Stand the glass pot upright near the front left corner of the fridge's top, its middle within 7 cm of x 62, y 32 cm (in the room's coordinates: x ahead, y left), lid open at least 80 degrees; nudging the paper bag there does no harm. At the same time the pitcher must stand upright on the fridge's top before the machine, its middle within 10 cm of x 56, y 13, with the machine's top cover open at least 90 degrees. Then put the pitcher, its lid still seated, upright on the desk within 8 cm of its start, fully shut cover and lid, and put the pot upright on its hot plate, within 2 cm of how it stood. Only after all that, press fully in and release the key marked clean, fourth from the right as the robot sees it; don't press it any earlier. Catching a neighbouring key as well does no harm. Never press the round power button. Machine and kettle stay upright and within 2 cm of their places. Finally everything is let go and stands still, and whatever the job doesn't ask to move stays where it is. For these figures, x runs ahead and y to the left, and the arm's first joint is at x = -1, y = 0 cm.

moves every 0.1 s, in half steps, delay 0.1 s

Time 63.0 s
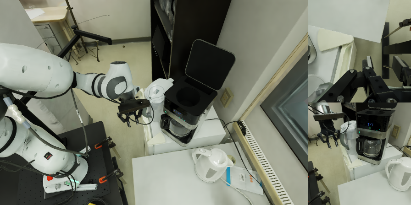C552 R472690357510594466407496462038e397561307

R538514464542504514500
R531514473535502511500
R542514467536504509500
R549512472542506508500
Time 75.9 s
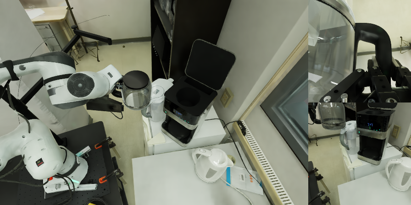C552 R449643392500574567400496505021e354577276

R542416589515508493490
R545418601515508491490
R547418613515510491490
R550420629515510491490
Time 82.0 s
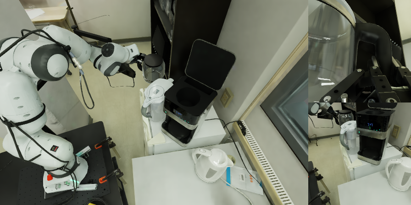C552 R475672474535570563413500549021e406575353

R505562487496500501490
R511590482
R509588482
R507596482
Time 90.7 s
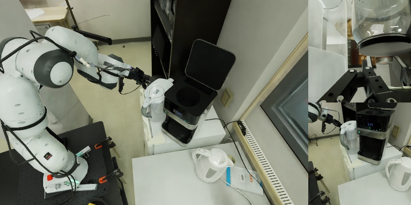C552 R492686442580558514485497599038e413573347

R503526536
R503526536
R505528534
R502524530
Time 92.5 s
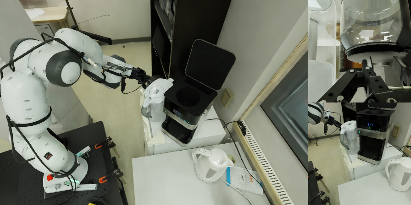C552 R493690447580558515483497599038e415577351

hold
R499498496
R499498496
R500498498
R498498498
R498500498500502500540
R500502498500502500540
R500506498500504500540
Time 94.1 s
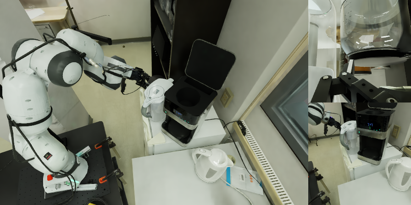C552 R493693447579559516484496599088e416578352

R504516501
R504512501
R504510501
R504510501
R504510501
R504510501
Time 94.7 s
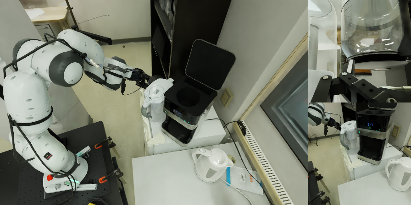C552 R493694447579559516484496599088e416578353

R505508503
R505508503
R505508503
R504508501
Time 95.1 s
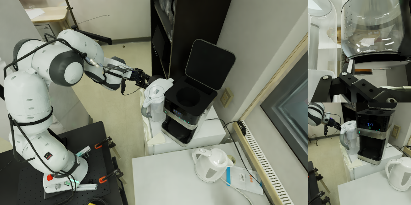C552 R493694447580558515485496599088e416579353

R502508502
R502508502
R502506500
R502504500
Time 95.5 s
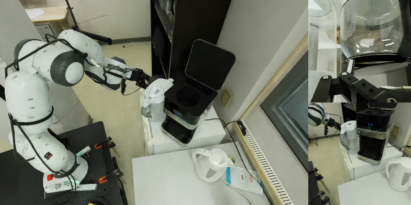C552 R493694447581557514485496599088e416579354

hold
hold
hold
hold
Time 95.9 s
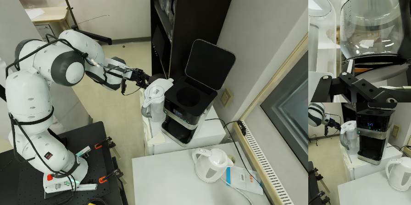C552 R493695447581557514485496599088e417579354

hold
R502502502
R503502504
R506502509
R509502515
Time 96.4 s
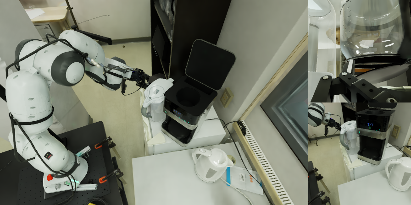C552 R493695447581557514485496599088e417580355

R512502518
R512502520
R510494518496496501500
R509486516496494499500
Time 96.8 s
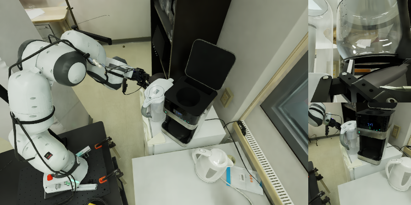C552 R495695449581557515485496599088e417581355

R507474515493488497500
R507464513493484495500
R498450519495482495500
R489436527497480495500
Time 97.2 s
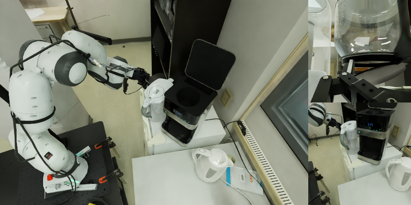C552 R496695450581556515483498599088e418581356

R475426536499478496500
R462414544499474496500
R453418548500474498500
R451426542502476498500
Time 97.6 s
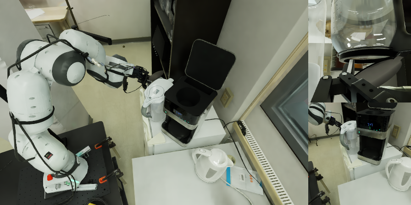C552 R494691453580556519477500597088e417580355

R456436533502480498500
R462446526500482498500
R465454521500484498500
R467456517500486498500
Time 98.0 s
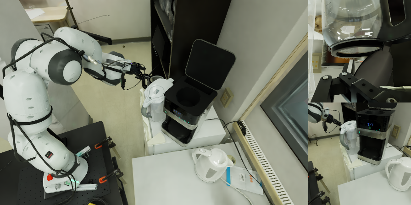C552 R490687458579556524471499596088e414578354

R467458517500486498500
R465458517500486498500
R467458517500486498500
R472458514500486498500
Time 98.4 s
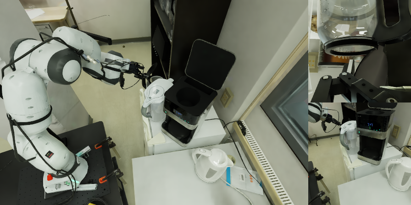C552 R487686460579556526469500595088e414578354

R478458511500488498500
R481460506500490500500
R482464504500492500500
R484466503500492500500
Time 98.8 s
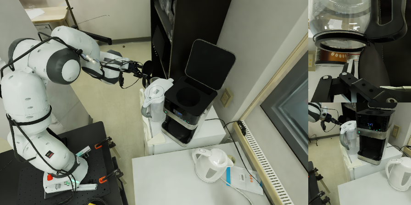C552 R486685461579555527468500595088e413578354

R484468503500492500500
R485472499500494500500
R491482494
R494492489
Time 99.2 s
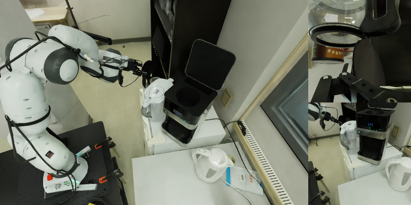C552 R485681463578555530465499594088e412577352

R498502490
R501506494
R502506498
hold
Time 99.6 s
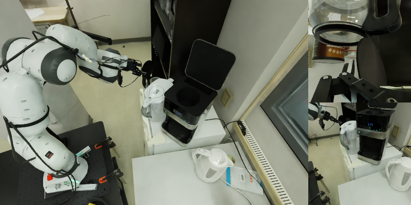C552 R484681461578555530464500593088e412575351

R501500504
R501500504
R501500504
R501500504
R503500504
R503500504
R503500504
R503500504
R496500503
R490498502
R469496490
R451492477
R434488454496500499500
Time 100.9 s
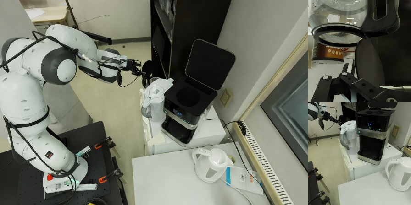C552 R482681461577556530464500593088e412575350

R425484433491500498500
R442484436493502497500
R458486433481500498500
R476490431469496496500
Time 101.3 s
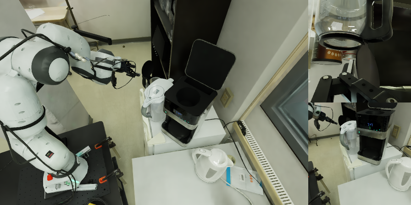C552 R473680456576557532460503591088e408572346

R484494430456492497500
R486496431450490496500
R488498431448490496500
R490498431446488495500
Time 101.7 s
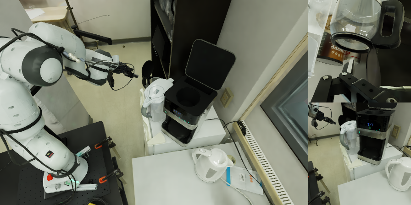C552 R471681450574562525454520587088e406570343

R488500431446488495500
R488500431446488495500
R486500431444488497500
R486500431444488497500
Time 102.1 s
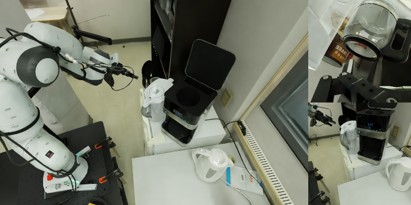C552 R470681443573566515447542574088e404568341

R484500432444488497500
R484500432444488497500
R482500430444488497500
R482498432444488497500
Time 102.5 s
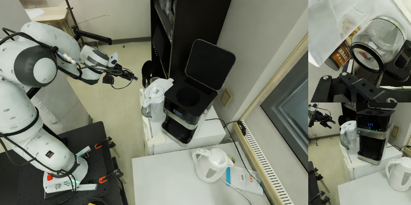C552 R469683435573568502442561553088e403568340

R482498432444488497500
R482496432445488499500
R482496432445488499500
R485496434443488501500
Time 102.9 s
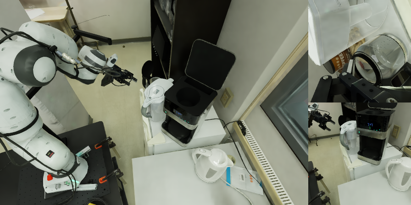C552 R468683429574566492439572533088e403568340

R485494434443488501500
R487494435444490503500
R487496437444490503500
R488498441444492505500
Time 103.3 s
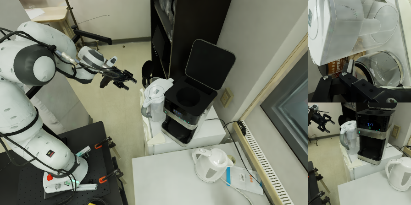C552 R468683421575563480437577504088e402568340

R489500443444494505500
R491500445442494506500
R492500451442494507500
R493500455442496507500
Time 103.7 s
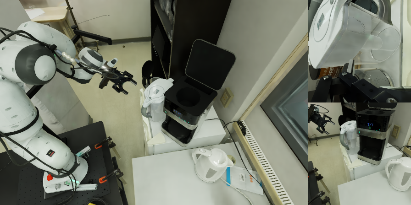C552 R468682414575558470435574482088e402568341

R496498458443496509500
R496498460443498509500
R494498460443498509500
R494498460443498509500
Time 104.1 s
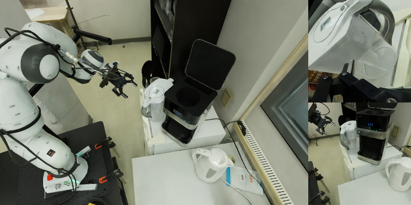C552 R469682407575551458434562457088e403570345

R492498461442498507500
R492498461442498507500
R492496461442496507500
R494494462442496507500
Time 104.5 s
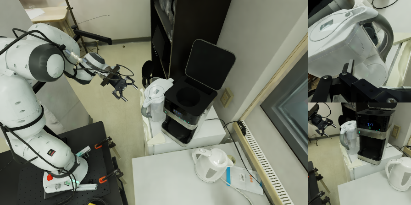C552 R470682401575541448434544439088e404572348

R496492462442496507500
R499490465446496505500
R500490478460496502500
R501488484464496501500
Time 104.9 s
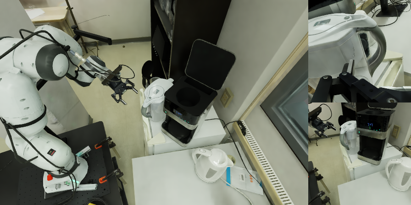C552 R470682395575533442434526429088e405574351

R501486484465496499500
R503484483465496499500
R501486485469498498500
R501488485471498498500
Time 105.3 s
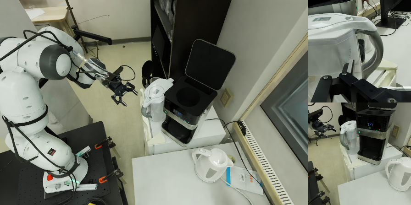C552 R470682392576525440436512424088e406576354

R501486484469496498500
R501486485471496498500
R502486487479498496500
R500486490485500495500
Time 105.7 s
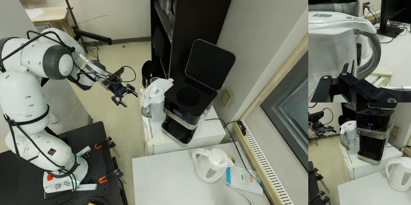C552 R471682391577520439437502422088e406577355

R499486494491500494500
R499484494493500493500
R497484496493500493500
R497484496493500493500
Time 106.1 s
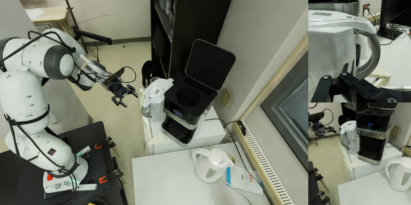C552 R471682390577519439438500422088e406577356

R497488496495500495500
R498494498
hold
hold
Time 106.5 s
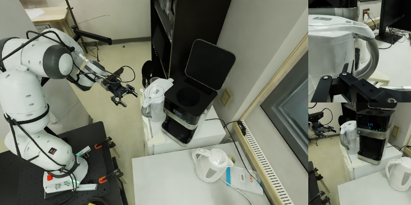C552 R470680390577516438438500422088e405577356

hold
hold
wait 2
R509506496500500498460
R518514490497498496460
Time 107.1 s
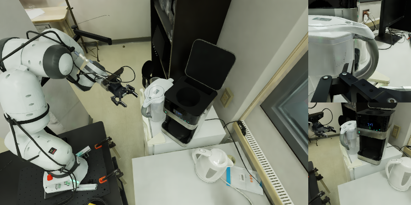C552 R471680390577515438438500422086e405578357

R535526481495498493460
R545538471494498491465
R552544463494498491475
R553546461498496490485
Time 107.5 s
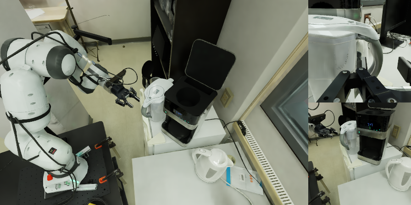C552 R476682388578510439439498421048e407580359

R549540460501498494500
R545532460503498495500
R529526472508498498500
R525520474509498502500
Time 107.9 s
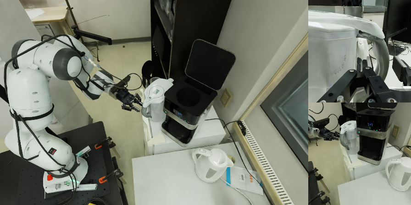C552 R484686382579503439439497421038e410583362

R522518475511498502500
R522516475511498504500
R519514474511498504500
R517512474511500504500
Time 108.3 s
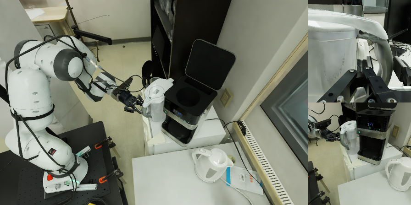C552 R486687380579503439439497421038e411583361

R515510474511500504500
R512508477511498504500
R512506479511498504500
R510504478511498504500
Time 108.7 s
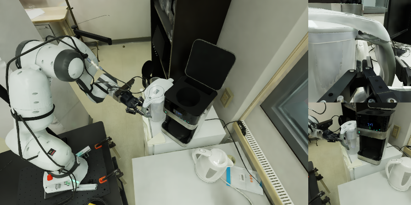C552 R489687378579502439439497421038e412583361

R508504480511498504500
R505504483513498504500
R503506485513498504500
R502506487513498504500
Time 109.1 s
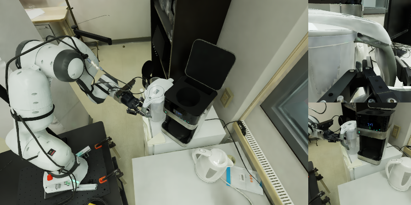C552 R490687377579502439439497421038e412583360

R500506488511498504500
R500506488511498504500
R500506488511498504500
R500504490509498504500
R498502492507500503500
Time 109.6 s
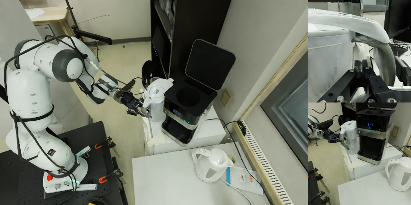C552 R490687376580505440440499420038e412581359

hold
hold
R496502503
R498504502
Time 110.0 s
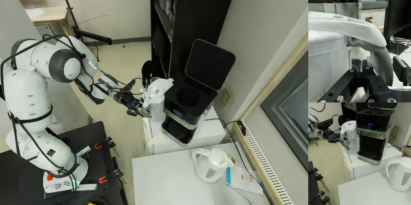C552 R490687375580507440440500420038e412580357

hold
hold
hold
R500502502500500500462
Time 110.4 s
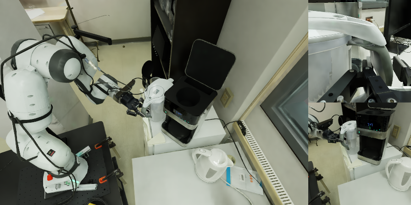C552 R490687375580507440440500420038e412580357

R500502502500500500462
R500502502500500500467
R500500502500500500474
R500500502500500500474
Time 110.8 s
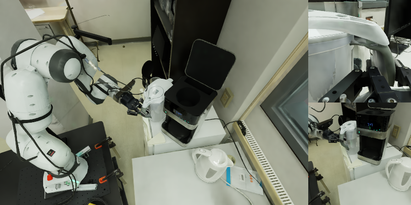C552 R490687375580507440440500420026e412580357

R500500502500500500474
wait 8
R500498502
R500496502
R500490502
R500484502502500498490
R500478500
R500472500
R498464498504500497490
R496456499
R493448497505500497490
R493440493505502497490
R491440487
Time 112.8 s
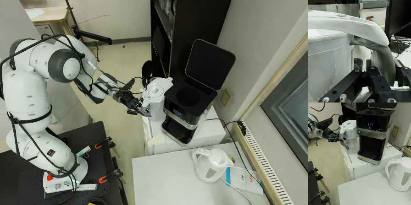C552 R490686376580508441440502420026e412579356

R491442484
R488450482
R488458482
R489464484
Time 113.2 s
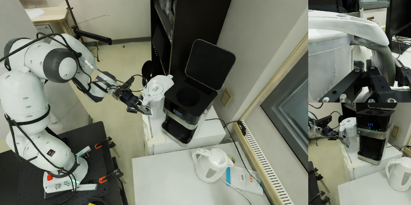C552 R490682376580508441440503420026e411577354

R491466484
R491468485
R493470487
R494474491
